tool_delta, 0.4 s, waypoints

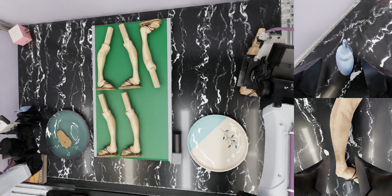R 217 672 64, 3 92 38, 99 1 -10, 47. L -685 667 -76, -58 28 76, 79 1 61, 76. Camera 705, -20 98 -1, 98 20 0

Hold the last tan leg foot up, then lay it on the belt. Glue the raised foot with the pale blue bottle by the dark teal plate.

R496500510501498500499 L504503508499502501501
